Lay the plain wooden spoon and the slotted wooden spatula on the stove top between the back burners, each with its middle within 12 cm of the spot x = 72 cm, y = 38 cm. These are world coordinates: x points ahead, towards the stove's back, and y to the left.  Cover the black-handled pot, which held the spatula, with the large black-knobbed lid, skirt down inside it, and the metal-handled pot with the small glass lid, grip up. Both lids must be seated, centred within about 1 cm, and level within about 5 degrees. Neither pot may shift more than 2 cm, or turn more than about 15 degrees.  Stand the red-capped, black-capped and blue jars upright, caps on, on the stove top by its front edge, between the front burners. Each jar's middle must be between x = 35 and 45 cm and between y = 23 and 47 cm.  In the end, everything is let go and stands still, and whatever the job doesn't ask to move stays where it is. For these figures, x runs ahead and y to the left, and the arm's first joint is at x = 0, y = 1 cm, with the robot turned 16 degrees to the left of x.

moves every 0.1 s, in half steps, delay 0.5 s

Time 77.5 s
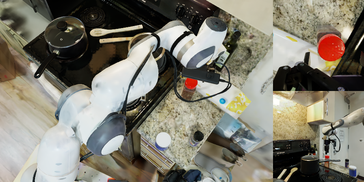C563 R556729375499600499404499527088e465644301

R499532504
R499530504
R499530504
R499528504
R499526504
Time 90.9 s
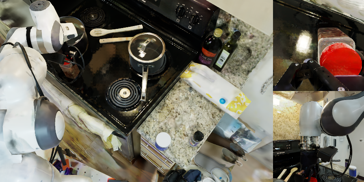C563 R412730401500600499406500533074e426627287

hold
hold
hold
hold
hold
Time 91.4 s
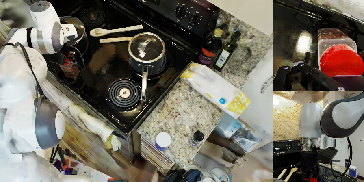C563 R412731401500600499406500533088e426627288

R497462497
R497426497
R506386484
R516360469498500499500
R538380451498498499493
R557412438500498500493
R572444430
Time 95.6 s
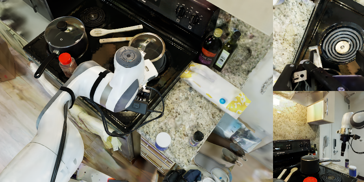C563 R493712347501599514403497526075e430624237

R582504449504492495500
R570504457502494494500
R576504457501494496500
R580506458500494494500
R591508454500494494500
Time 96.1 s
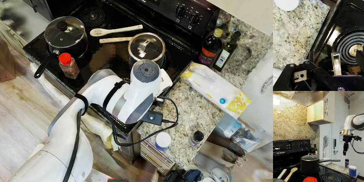C563 R505713339502599517403498525075e431624235

R579504462500494494500
R585506461500494494500
R588506461500494494500
R596508458501494496500
R581504466
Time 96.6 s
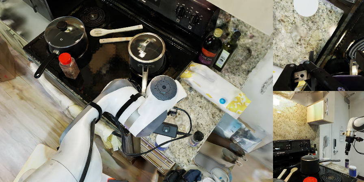C563 R515715331502598520403497523075e432624234

R584508469
R585510470500494497500
R595514468501494498500
R580510476
R582516477500494497500
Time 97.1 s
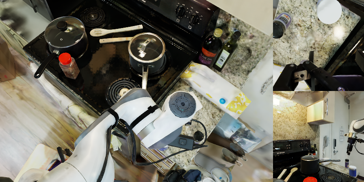C563 R529718322503598522402499521075e435624237

R585520480501494496500
R589526478501494496500
R581522479501496496500
R570524488498496496500
R557526498498494496500
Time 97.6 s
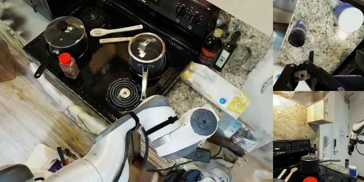C563 R540722315503597523402498520075e439623242

R549526504498494496500
R543524505497494495500
R541518504497496495500
R536512504498496496500
R533508504
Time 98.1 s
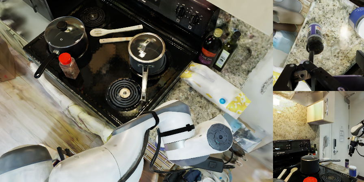C563 R551728310503596526402498519075e444623253

R533506504
R531506503
R530506504
R526502503
R523496504
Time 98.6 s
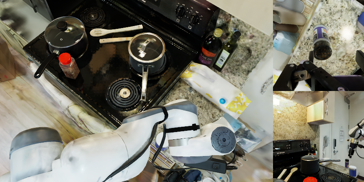C563 R555733310503597526402498518075e447623261

R521492502
R520490504
R520490504
R516492503
R510496501
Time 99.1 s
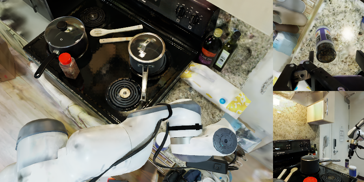C563 R556736310503597525402498518075e448624266

R504500498
hold
hold
R496500499
R494498500
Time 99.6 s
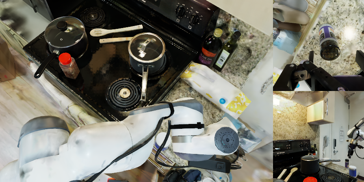C563 R559735310505596526401500517075e449624267

R493498502
R495498503
R496498502
R497498503
hold
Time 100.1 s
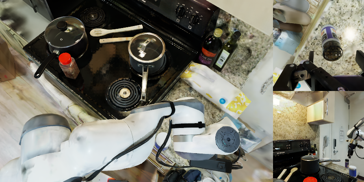C563 R560735310505597525401501517075e449625269

hold
R501522508
R501546514
R504566514
R507576511
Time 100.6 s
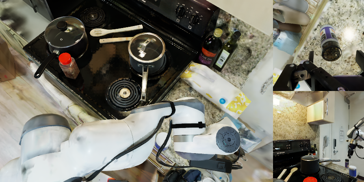C563 R559735310504597525401500517075e449625270

R510574503493500496500
R514554499494500495500
R517544496495502493500
R518534497495502493500
R518530497496502492500
R518528497496502492500
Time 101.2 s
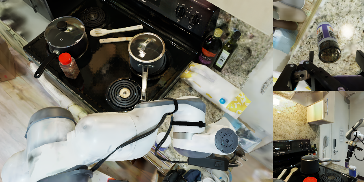C563 R558741314502596528401497516075e451626274

R517528499496502492500
R517526496495502493500
R517524496495502493500
R517522496495502493500
R518518494496502492500
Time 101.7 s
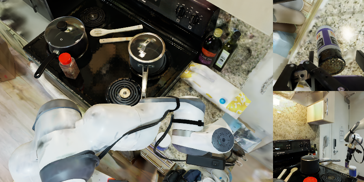C563 R558748315501596527401497516075e453629281

R518514494496502492500
R518510494498502493460
R516508493497502495460
R516506493497500495460
R516506493497500495460
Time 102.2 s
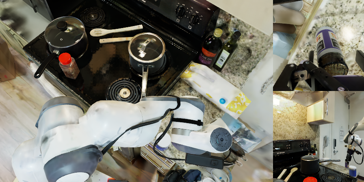C563 R558751316501596527401497516075e454630283

R512506495497500495460
R507506495498502496460
R503506497497502497460
R500506497498500499460
R498506496
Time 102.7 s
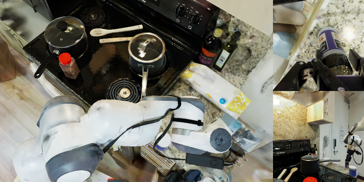C563 R559752315502596527401498516045e455630284

R495506496
R495506496
R495506496
R495506496
R495506496
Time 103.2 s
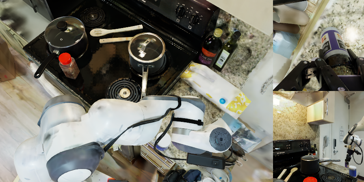C563 R560752315504596526401500516045e454630283

R495506496
R495506496
R495506496
R495506496
R495506496
R495506496
R486486498
R476468501
R457438508499498502490
R437410515500496500490
R413378532506492500490
R393358540512490502490
R406386534516494503490
R394388533517492504490
R382388531515490507490
R368380538509488508490
R397402526508492506490
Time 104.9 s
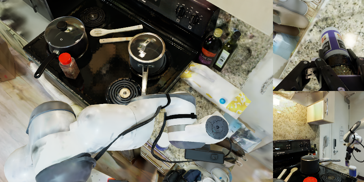C563 R556744316505598519401503513045e450627276

R397398520506492505490
R391402518505490504490
R376396523502490504490
R380402525500490503490
R390414519502492501490
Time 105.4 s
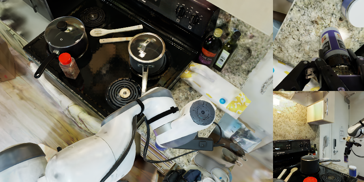C563 R538724327503597524400502505045e441623249

R403428510500494500490
R427448496
R428458499497496500490
R425462505497496500490
R416462513497494500490
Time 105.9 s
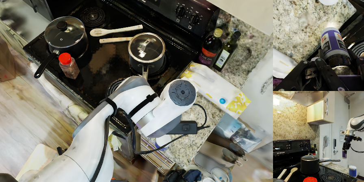C563 R521710335500596526400500498045e435624237

R428466508
R423474514499496502490
R419480518497496503490
R408484525497494503490
R422484518
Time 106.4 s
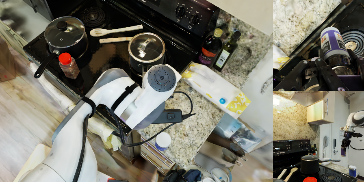C563 R508702341499596527400501493045e432625232

R421490522500496503490
R420496524502496504490
R413502532503496505490
R427498528505498504490
R429504532503498503490
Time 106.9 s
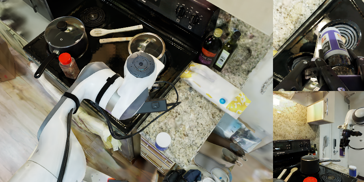C563 R494701349499597525401502488045e430625231

R429508534504496501490
R424514543504496501490
R438512537
R437514538503498503490
R436516542503496503490
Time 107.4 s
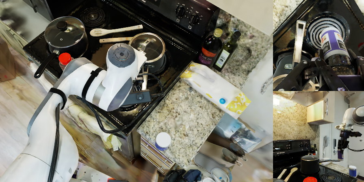C563 R481704355497597524401501484045e430625232

R428518549
R440512541503498503490
R437514541502496501490
R436514542
R428518549503496503490
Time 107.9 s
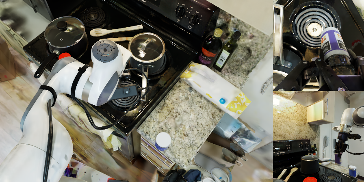C563 R469709362495597524402501479045e431624235

R438512539
R438516539502496501490
R437516541
R430520549502496501490
R441512542
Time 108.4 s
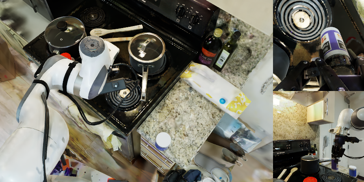C563 R457714371494597524403501475045e432623242

R441516545503496503490
R442520548503496503490
R438522552
R446516546502496501490
R454518542
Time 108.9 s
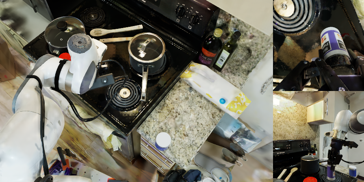C563 R446721377493597524404501471045e432622249

R463516537502498501490
R470514532
R474508528
R478500526502500501490
R482496521
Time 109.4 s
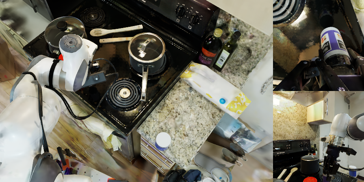C563 R435729383492597524406500466045e431621258

R486494520
R489494517
R490494515
R488494514
R488494514
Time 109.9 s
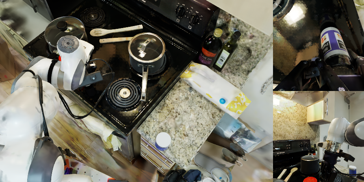C563 R431736387492597523406500465045e430621265

R490488512
R489486509
R492486506
R492486506
R492486506
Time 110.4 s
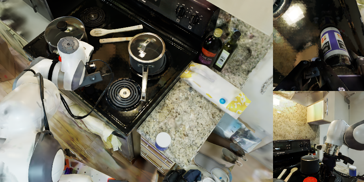C563 R430738388492597523406500465044e430622268

R492486506
R492486506
R495486506
R499488504
R502490501
R503494497
R501496496
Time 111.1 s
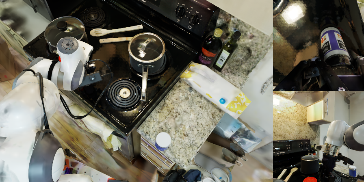C563 R429738388491597523406500465045e430622268

R500498494
R500498494
R500498494
R500498494
R500498494
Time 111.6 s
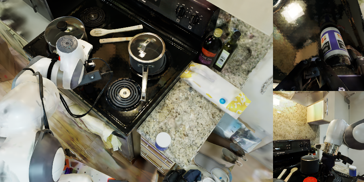C563 R429737390491597524406500465045e430622268

R500498494
R500498494
R501498496
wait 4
R501508498
R501512498
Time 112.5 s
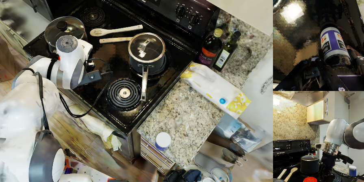C563 R429737389491597524406500465044e430622268

R501516498
R500520500
R502518501
R502516504
R502514507503498500528
R501512508503498500528
R501512508503498500528
R501512508503498500520
R501512508503498500512
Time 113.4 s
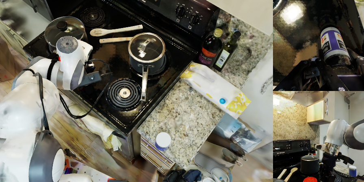C563 R429738388491597523406499465044e430622268

R500512506
R500508503
R500504500
hold
hold
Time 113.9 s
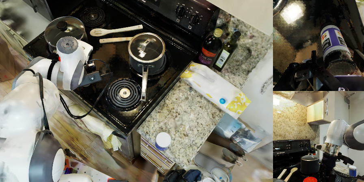C563 R429738389491597524406500465072e430622268

hold
hold
hold
R508470481
R515442463
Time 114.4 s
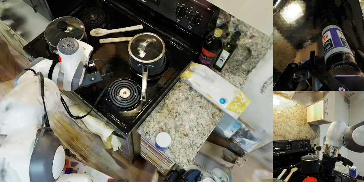C563 R429739389491597524406500465072e430622268

R530434439
R542436415497502500500
R555444400
R547462414495500496500
R552474413494500495509
R556484411492502494509
R564490405492502494506
R554490423492502494500
R557490420494502495507
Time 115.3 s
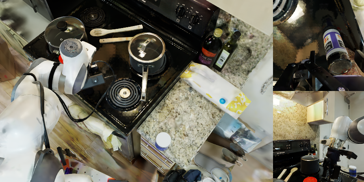C563 R435730381489596526406498466072e432621256

R561492418494502495507
R572494411492502494505
R560494425492502494500
R563492425494502495500
R566490425494502495500
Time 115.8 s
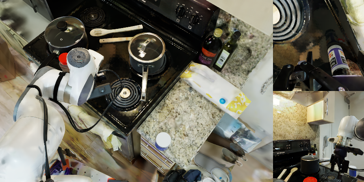C563 R443728369490596525405498468083e433622244

R575492417492504494500
R562492429492502494500
R565490429492502494500
R571490429492502494500
R581490422492504494500
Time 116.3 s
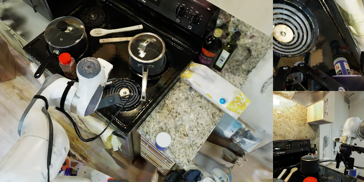C563 R453728359491597524405498469088e432624235

R568492435494504495500
R569492433494504495500
R572490430492504494500
R582490425490504494500
R567490436491502495500
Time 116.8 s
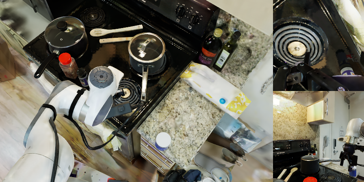C563 R465728349492597523404498471088e431626228

R571490437491502495500
R578488438491504495500
R589486431490504494500
R576486441490504494500
R579486441490504494500
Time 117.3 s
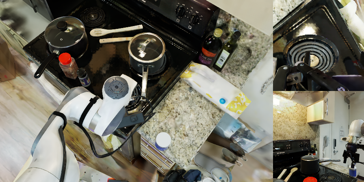C563 R475727341492597522404499473088e429628224

R583488439488504495500
R595490434488504495500
R580490442488504495500
R585496443485504496500
R587500440485504496500
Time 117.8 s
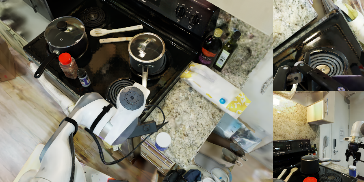C563 R487727332493597522403499475088e428629223

R599504435484504494500
R583502442485502496500
R583510442484504497500
R586518442484504497500
R588524438483504496500
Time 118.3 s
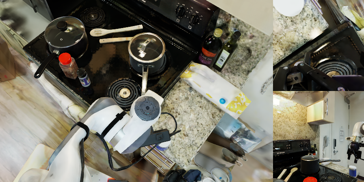C563 R498727326494597523403500477088e428628223

R580522445485504496500
R570526457487502494500
R558528468488502493500
R550530474490502494500
R542528478490502494500
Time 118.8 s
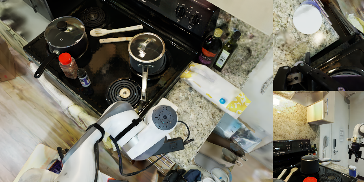C563 R510730318494598521402499479088e431627227

R538524483491502495500
R533518486493502496500
R530516489493502496500
R529512490494502498500
R528512492495502496500
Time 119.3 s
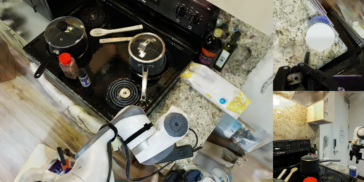C563 R517736313495598518402499480088e434625233

R526510493
R522506495
R518502497
R517498499
R514496499
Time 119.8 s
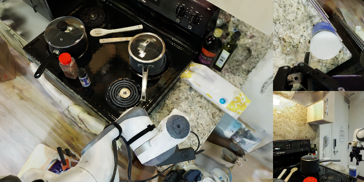C563 R520740311496599515402499481088e436624236

R514496499
R514496499
R513496497
R508498499
R504500498
